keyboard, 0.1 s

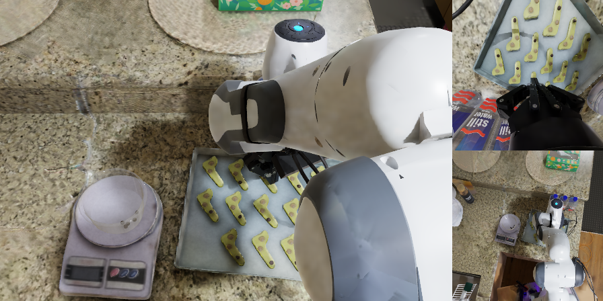R 106 780 526, 0 100 -2, -89 -1 -46, 4. Camera 812, 2 80 60, 100 -2 0

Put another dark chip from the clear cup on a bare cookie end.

> x3
